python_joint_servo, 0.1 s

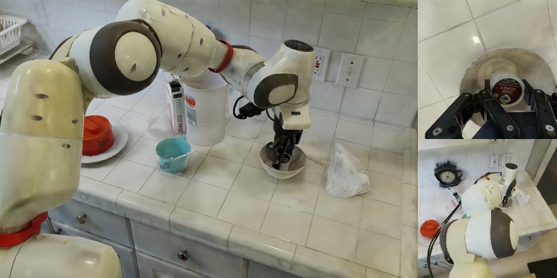R joints 12 39 -42 -97 31 125 72, 615 -273 42, 1 -1 -100, 91 -41 1, 50. Camera -227 -342 771, 74 25 -62, 32 -95 0
arm.servo_j([0.206, 0.686, -0.738, -1.701, 0.543, 2.187, 1.256])
arm.gripper.move(0.050)

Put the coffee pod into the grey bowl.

arm.servo_j([0.211, 0.679, -0.742, -1.705, 0.539, 2.184, 1.259])
arm.gripper.move(0.068)
